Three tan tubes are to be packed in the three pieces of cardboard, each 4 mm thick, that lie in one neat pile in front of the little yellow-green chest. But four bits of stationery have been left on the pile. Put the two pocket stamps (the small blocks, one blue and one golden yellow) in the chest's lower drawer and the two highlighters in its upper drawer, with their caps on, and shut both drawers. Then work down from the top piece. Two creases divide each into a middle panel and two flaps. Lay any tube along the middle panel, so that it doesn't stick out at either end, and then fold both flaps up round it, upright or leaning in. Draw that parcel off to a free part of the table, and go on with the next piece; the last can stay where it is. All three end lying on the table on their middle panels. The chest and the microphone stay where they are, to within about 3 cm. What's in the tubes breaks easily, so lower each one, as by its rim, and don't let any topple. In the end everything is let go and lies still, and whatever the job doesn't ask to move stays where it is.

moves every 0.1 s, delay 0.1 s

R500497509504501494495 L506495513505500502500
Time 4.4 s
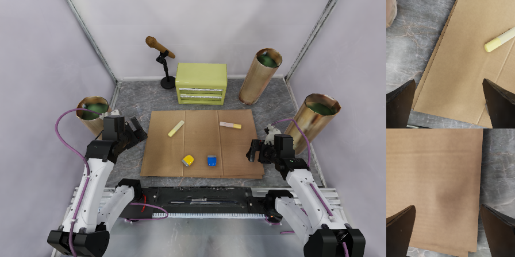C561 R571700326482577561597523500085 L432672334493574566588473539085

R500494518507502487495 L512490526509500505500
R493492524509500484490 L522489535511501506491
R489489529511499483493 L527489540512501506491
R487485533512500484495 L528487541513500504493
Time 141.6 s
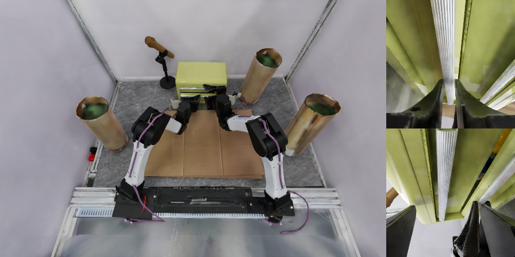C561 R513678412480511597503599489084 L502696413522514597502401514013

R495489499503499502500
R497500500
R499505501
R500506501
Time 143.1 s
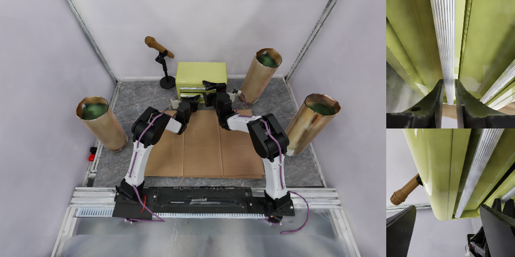C561 R512675412479509597501600491084 L502696413522514597502401514013

R501505500
R501505500
R501505503
R501505506
R501504510
R501501514
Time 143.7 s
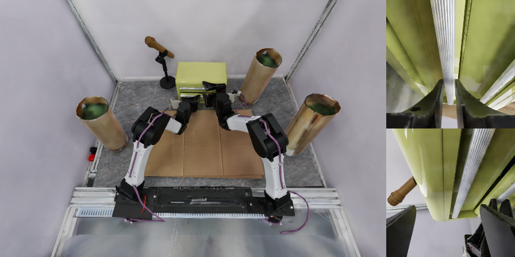C561 R512677413479510597502599490084 L502696413522514597502401514013

R500497511
R501497511
R503498511
R504499513
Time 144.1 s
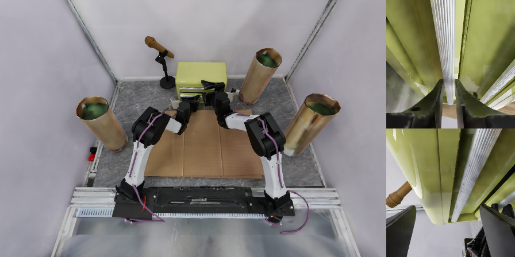C561 R510677415479510597502599490084 L502696413522514597502401514013

R505499511
R506500510
R506499510
R506497509
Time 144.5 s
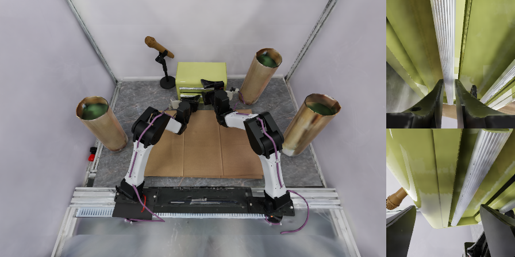C561 R510678417479510597502599490084 L502696413522514597502401514013

R506497507
R506498506500500499486
R504498506500500499486
R504499505500500499460
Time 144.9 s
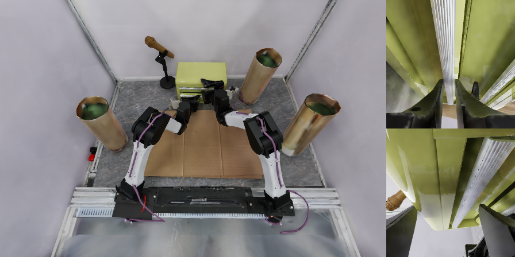C561 R510676419478509597501600491071 L502696413522514597502401514013

R504504503499500499460
R504507502498501498460
R504507502498501498460
R504507502498501498460
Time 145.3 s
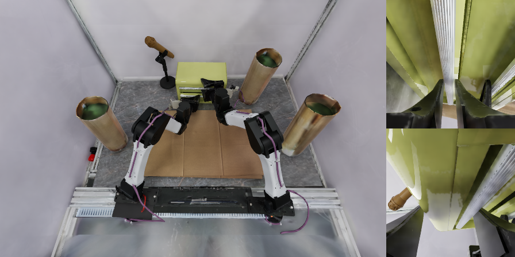C561 R510676419478509597501600491065 L502696413522514597502401514013

R504507502
R504507502
R504507502
R504507502
R504507502
R503507501
R503507501
R503507501
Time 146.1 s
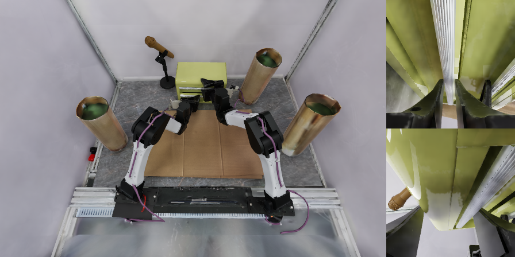C561 R510676419477509597501600491065 L502696413522514597502401514013

R503507501
R503506501
R503507501
R503506501
R503506501
R503506501
R504506497 L502500496
R505506493 L504500493
R506506489 L505500490
R508506486 L505500488
R494507479498496498490 L494500500502495498490
R481507473497491497490 L483499513504490497490
R480507476497491497490 L482499515504490497490
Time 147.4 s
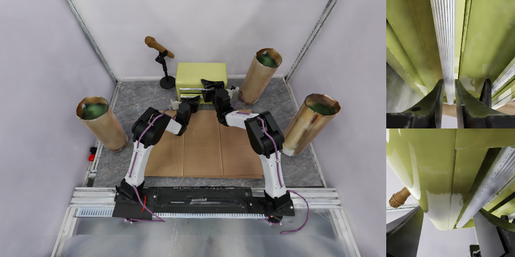C561 R510676418476508597500600492064 L502696412522513597502401513013

R467508468496486497490 L474498523506486496490
R455508460495481497490 L463498531508482494490
R454508459495480497490 L462498532507481495490
R456507461496481497490 L462498531506482495490
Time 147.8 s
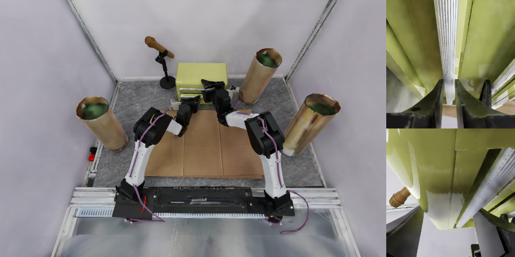C561 R510676417476508597500600492064 L502696413521507598500400508013

R457507463496481497490 L462498527503482496490
R457507463496481497490 L463498526502483496490
R457507463496481497490 L463498526502483496490
R468506470496486497490 L472498520500487497490
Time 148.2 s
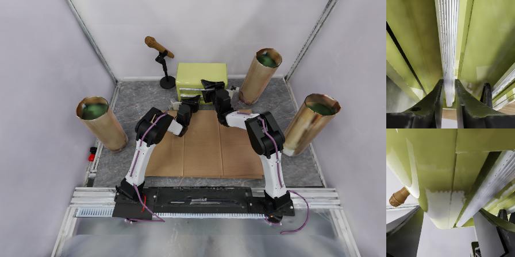C561 R510676417476508597500600492064 L502696413521506598500400506013

R477506476497490497490 L480498515498490498490
R483506481497492498490 L485499511497492499490
R484506481497493498490 L486499511496493499490
R489505484497495498490 L490499507495495500490
R491505486498496498490 L494499504495496500490
R494505487498497498490 L496500501494498501490
R496505489498499498490 L498500500494498501490
R498506490498499498490 L500500498495499501490
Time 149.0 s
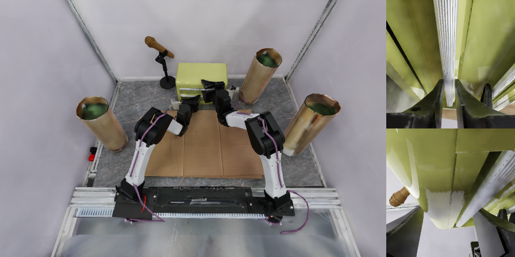C561 R510676417476508597500600492064 L502696413521509597501400509013

R500506491498500498490 L502500496495500501490
R503506493498501498490 L504500494495501501490
R505506494498502498490 L504500494495502501490
R506506494498502498490 L503500494496502500490
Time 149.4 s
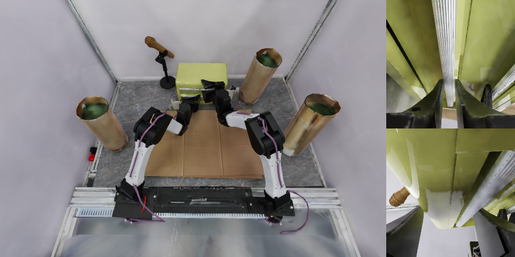C561 R510676417476508597500600492064 L502696413520511597502401511013

R506506494498502498490 L503500494496502500490
R506506494498502498490 L503500495497501500490
R506506494498502498490 L503500495497501500490
R505506494498502498490 L503500495497501500490
R505506494498502498490 L503500495497501500490
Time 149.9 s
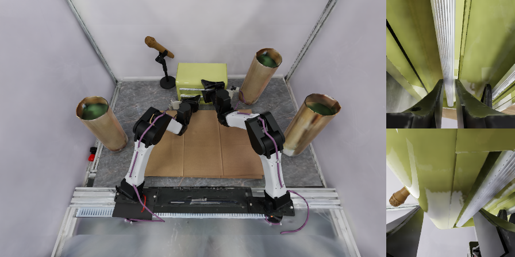C561 R511676417476508597500600492064 L503696413521512597502401512013

R505505496498502498490 L502500497
R504505498498502499490
R503505500498502499490
R502505500
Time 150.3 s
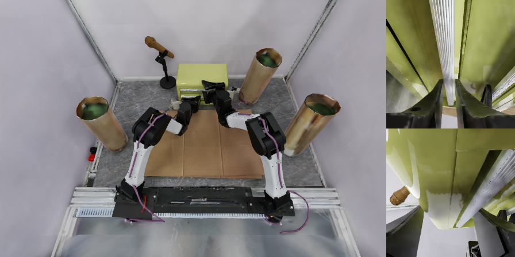C561 R511676416476508597501600492064 L503696412522514597503401514013

R502505500
R502504500
R502504500
R502505500
R502504500
R502504500
R502504500
R501504501
R501504501
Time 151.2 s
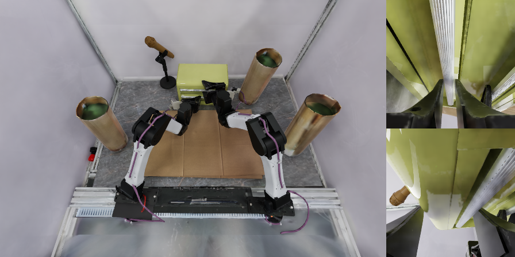C561 R512676415477508597501600492065 L503696412522514596503401514013

R501504501
R501504501 L500499501500500500514
R501504501
R501504501 L500500501500500500515
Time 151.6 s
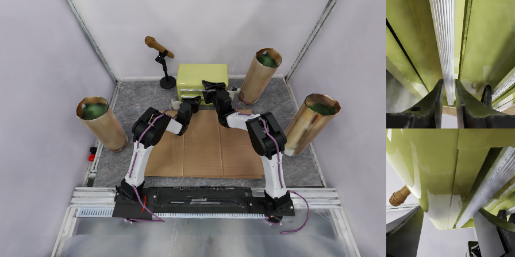C561 R512676416478508597501600492065 L503697411522515596503401515024

R500504500 L501498501
R499504500 L501496501
R499504500 L501496501
R498504500 L500495497502500498500
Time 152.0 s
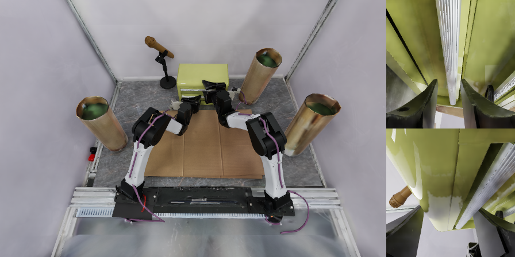C561 R512676416478508597501600492065 L503697411522516596504401515028

R498504500 L500493493503499498500
R498504500 L496492484502500498500
R498504499 L492491475
R498504499499499500514 L486497467498501501500
R498504499 L484501465495502502500
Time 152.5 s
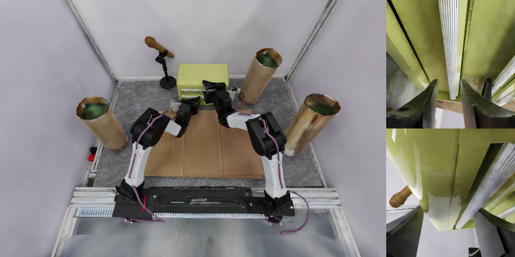C561 R512676416478508597501600492065 L501696406523516596504401516028

R498504499499499500512 L477494470494503506500
R496497499502498502500 L472487475494504511500
R496496499502498502500 L469482480494505514500
R495495496503498502500 L464482483494505516505
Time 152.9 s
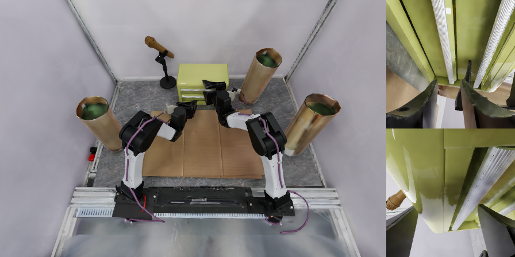C561 R513677416480511597503599490079 L496688398525520595510402518028

R495495493503498502500 L461491482492505518505
R495494490503498503500 L463501479490505520500
R495494483503497503500 L465505477489506520500
R494494477502496503500 L466505477488506520500
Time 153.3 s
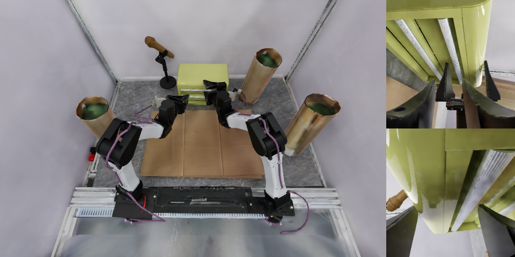C561 R515677415482510598504599490079 L484675395524523594523404517032

R491493473502495503500 L465504477488506520500
R490496469501492503500 L465504477488506520505
R489496468500490503500 L466502478488507520505
R488491467500489504500 L467498480489507519500
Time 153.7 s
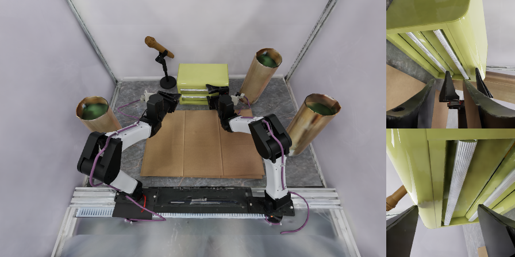C561 R519689406485525596512597477077 L473668389523531592539410521036

R482456481511489511500 L478502486491506514500
R475418497522490517500 L489507491493504509500
R472409504525490518500 L498516495493503505500
R471409506526490519500 L500518498494502503500
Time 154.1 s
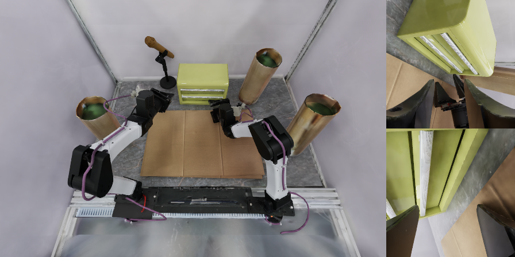C561 R522701399487539591518591464076 L468666385522538590549416523037

R471409507526490519500 L501514500495502502500
R471409507526490519500 L501511502497501501500
R471411507525490519500 L500510502497501501500
R474420507524492518500 L500507503
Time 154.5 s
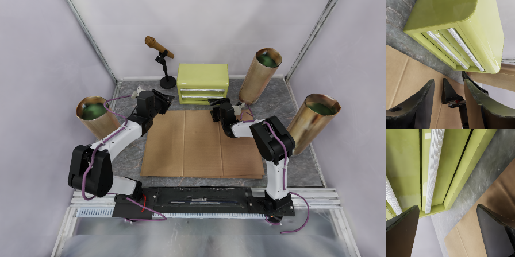C561 R521695400484535592516593468076 L468668385523541588550417525037

R484438503519491512500 L489493498499501504500
R492456497513489505500 L478479494499502508500
R500469492508489500500 L470468489499503512500
R502476493507491499500 L477471488500503509500
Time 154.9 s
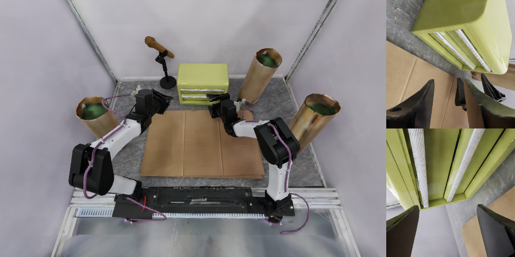C561 R517685398474529592512596474076 L463666385521545587555421527037

R509488492504492495500 L479472484500504510505
R512498490502492492500 L478479482497505512505
R514505486499490490500 L472478481495505514500
R515502485499489489500 L468471480497505515500
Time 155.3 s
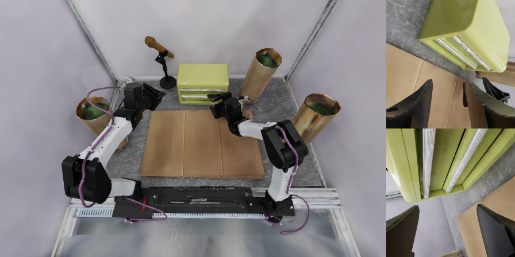C561 R521686394470535589521593470076 L455657383519547586564427525041

R514499486500489489500 L468469478497506516500
R514501486500488489500 L469473476496507516500
R513504485499488488500 L469475476495507516500
R514506486498488488500 L469478476495507516500
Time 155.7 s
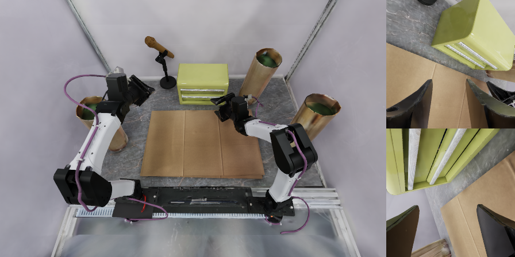C561 R526687389466545583533588466076 L445644379515549586574437523041

R514507486498488488500 L470478475494507516500
R513506486498488488500 L471478476495508516500
R513505488499488488500 L471478477495508516500
R513504489499488488500 L471482479494508516500
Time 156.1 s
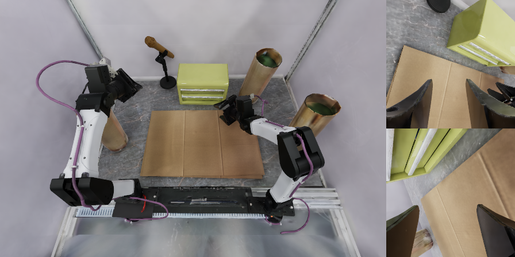C561 R531691383465557574547579461076 L434633374511552585584449520041

R513502491500488489500 L469487480493507516500
R514500493500488489500 L468489480493508516500
R513496496502488489500 L468490479494508516500
R513494499502487489500 L467492479494508516500
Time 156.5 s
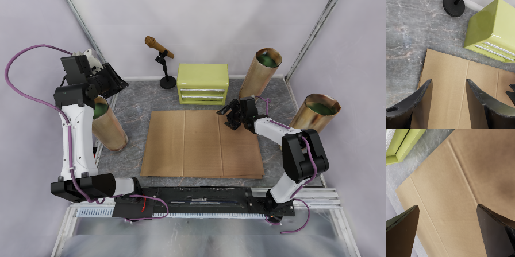C561 R536696375465569563559568458076 L422625370506555583592464518041

R512493500503487489500 L466493480495508516500
R512494501503487489500 L467495481495508515500
R513496500502487489500 L465499481495508515500
R513496500502487489500 L465501481495508515500
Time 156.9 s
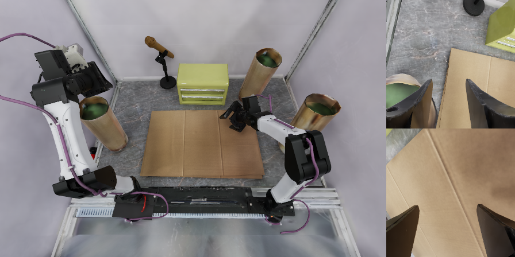C561 R540698370467577554571558460076 L409621364499558582597479515041

R514496502502488489500 L465503481495508514500
R514497502502488489500 L465503482496508514500
R514499503502488489500 L464502483496508514500
R515500503502488488500 L464502483496507515500
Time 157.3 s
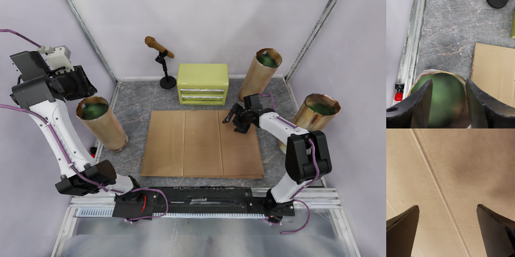C561 R544699365470584545581547465076 L396620358493560580599495513041

R512499509504491491500 L477502489497507511500
R515502507502490489500 L479503490497506510500
R519506505500488486500 L478502490498506510500
R524509502498486483500 L482501493498504507500
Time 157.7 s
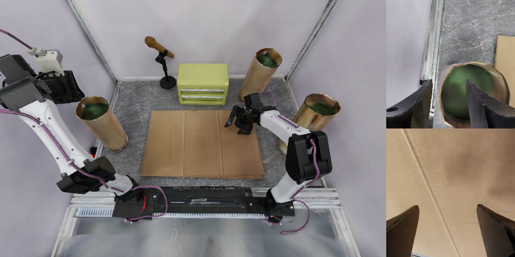C561 R548699360473589537588538471076 L386620354488561578599507510041

R527515499497485481500 L490501496499504504500
R528520496495485480500 L502502501499504501500
R527522496494486481500 L505502501500503499500
R523518502497488484500 L505502500
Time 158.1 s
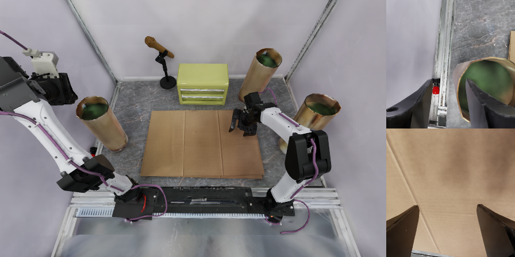C561 R554701354484595526596521482076 L382620353486561578599513508041

R519516506498489486500 L505502500
R516514509500490488500 L504502500
R513514511501491489500 L503502500
R511514512501492491500 L502502499
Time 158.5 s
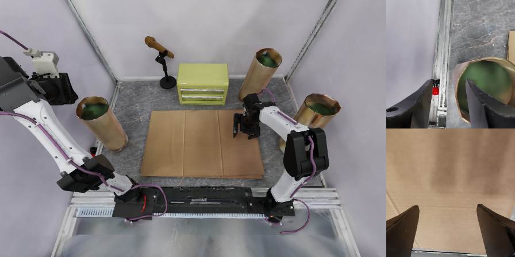C561 R559703351492598518599510490076 L383620354488561578599512507041

R509513513502493492500 L502502499
R508513514502494493500 L501502499
R507513514502493493500 L501502499
R506514515502493493500 L501502499
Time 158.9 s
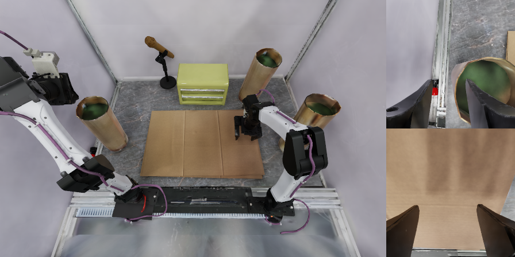C561 R561704349497599514600504494076 L383620354488561578599511506041

R504513516503494495500
R502511518504496496500
R500509519505497497500
R499509520506498498500
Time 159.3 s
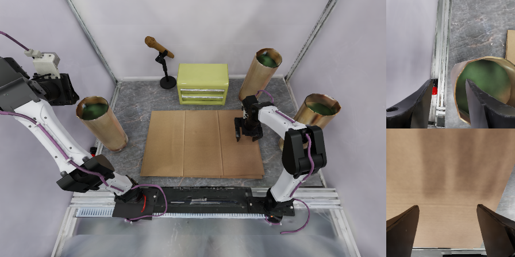C561 R563705348499599512600501497076 L383621353488561578599511506041

R499509520506498498500
R498509520506498498500
R498508520506498499500
R497505519506498499500
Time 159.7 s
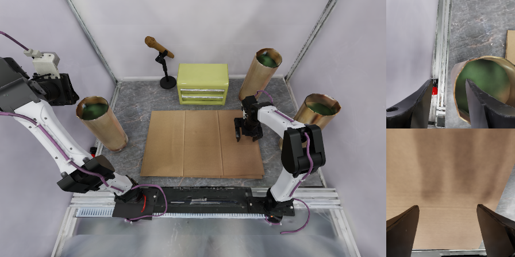C561 R563707349501599512600499499076 L384620353488561578599511506041

R498501515506499500500
R498499511505500500500
R499499505
hold
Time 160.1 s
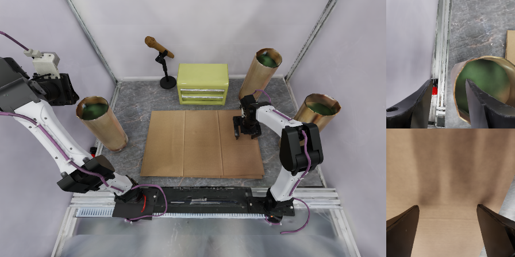C561 R562708353501598517600499500076 L384620353488561578599511506041

hold
R500499498
R500500497
R500500497
R500500497
R500500497
R500500497
R500500498
R500500497
R500501497 L500504498499500500500
R500503497 L502508495497500500500
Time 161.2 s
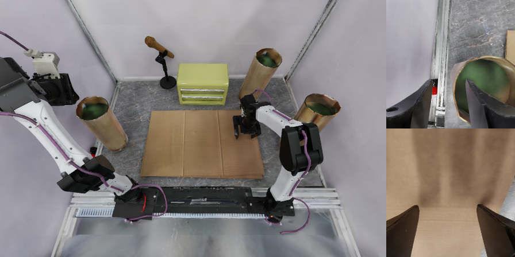C561 R562708353501598518600499500076 L384621353488561578599510507041

R500506497 L504514492496500500500
R500509497 L506515488495499501500
R500511498499500501500 L504517489494499502500
R499512499 L500516494494499504500
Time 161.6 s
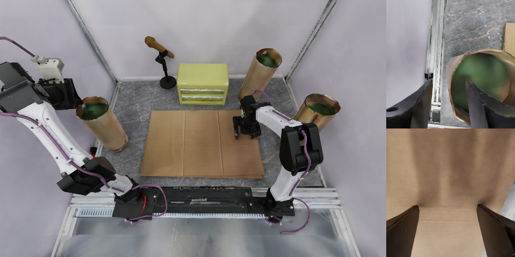C561 R562709352501599517600499500076 L385627350490567574599507507041

R499514500 L497518499493499504500
R499515499 L495520502493500503500
R499514499 L494513502495500504500
R499513499 L493511503496500504500
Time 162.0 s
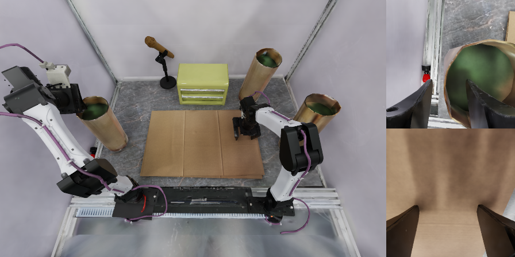C561 R562710352501598518600499500076 L386633349489572569599507508041

R499513499 L493510504496500504500
R499514499 L494511505496500503500
R499514499 L494511505496501503500
R499514499 L494509505497501503500
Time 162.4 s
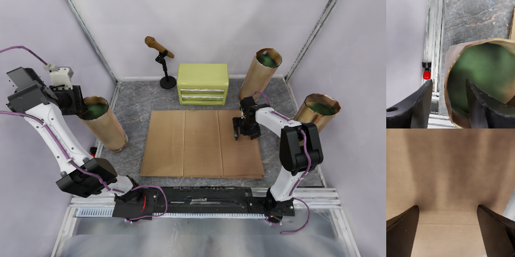C561 R562710352501598518600499500076 L385635349488574566599508508041

R499514499 L494509505497501503500
R499514499 L494509505497501503500
R499514499 L495510505497501503500
R499514499 L495508505497501502460
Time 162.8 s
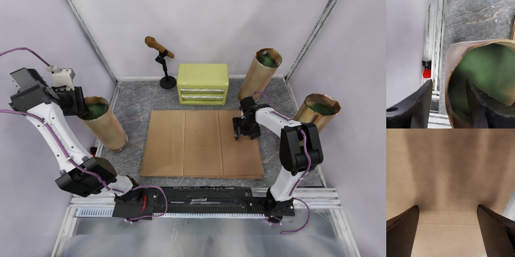C561 R562710352501598518600499500076 L385638350488575564599509508041

R499514499 L495506504498501502460
R499514499 L495502504499501503473
R499513499 L498501503499501502494
R499514499 L498501503499501502494
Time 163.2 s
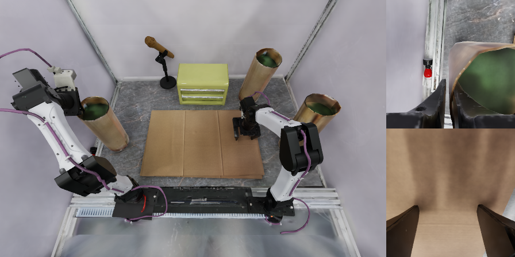C561 R562710352501598518600499500076 L384639350487576563599510508007

R499513499 L498501503499501502494
R499513499 L497501503
R499514499 L497501502
R499514499 L497501502
R499514499 L497501502
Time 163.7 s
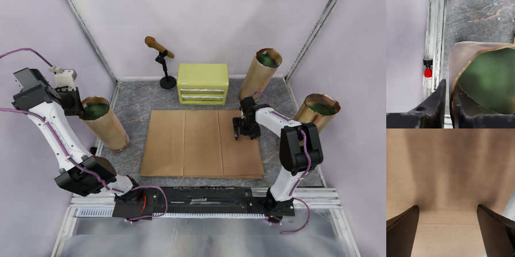C561 R562710352501598518600499500076 L384639350487576563599510508007

R499513499 L497501502
R499513499 L497501502
R499514499 L498501502
R499514499 L499501501
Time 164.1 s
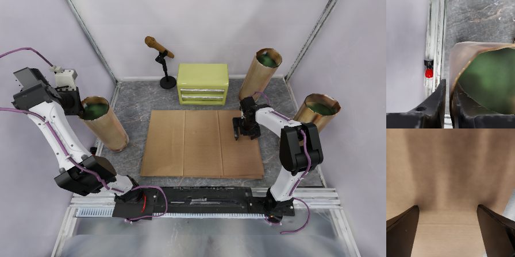C561 R562710352501598518600499500076 L384639350487576563599511507007

R499514499 L499501501
R499514499 L499501501
R499513499 L499501501
R499513499
R499514499
R499514499
R499514499
R499514499
R499514499
R499508499 L505498492499500498494
R499502499 L511496484497500497494
R497502499 L517484477499501499494
R496502499 L522473470501502501494
R496503499 L522472470
R493503499 L529461474507505504494
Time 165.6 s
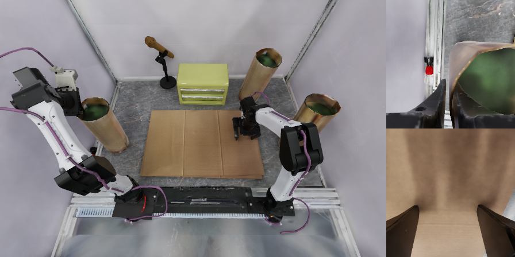C561 R562710352501598518600499500076 L386638347488579560599511505007

R490503499 L534450479513509507494
R489503499 L534446484516510509494
R486503499 L536441487519513511494
R484503499 L538441489520514512494
